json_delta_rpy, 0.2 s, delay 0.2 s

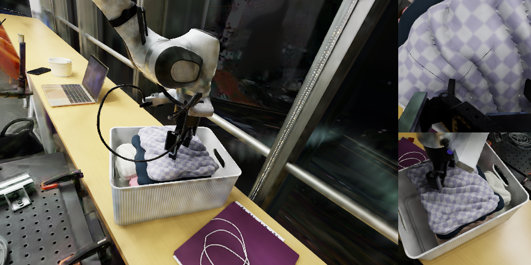R 606 -17 174, -2 -1 -100, 88 47 -3, 79. Camera 292 -411 548, 60 63 -49, 78 -58 21

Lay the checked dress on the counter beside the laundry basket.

{"arm": {"rotation": {"roll": 0.2, "pitch": 0.2, "yaw": 0.0}}}
